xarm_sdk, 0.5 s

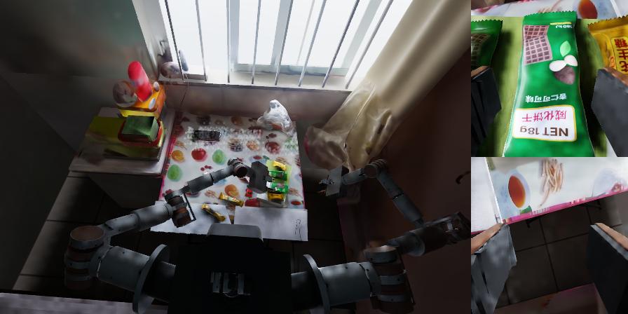R 452 -417 133, 11 41 -91, 97 -26 1, 44. L 486 -170 72, 1 -71 -71, -99 9 -10, 55. Camera -93 -3 1249, 53 2 -85, 6 -100 1
right.set_servo_cartesian([451.8, -416.5, 132.7, 179.6, -25.1, 75.4])
right.set_gripper_position(524)
left.set_servo_cartesian([486.3, -169.7, 71.7, -171.9, -44.5, -100.7])
left.set_gripper_position(649)

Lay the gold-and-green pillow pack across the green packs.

right.set_servo_cartesian([448.4, -338.2, 124.4, 179.7, -26.7, 73.1])
right.set_gripper_position(525)
left.set_servo_cartesian([486.6, -103.9, 114.9, -174.9, -40.4, -93.2])
left.set_gripper_position(850)
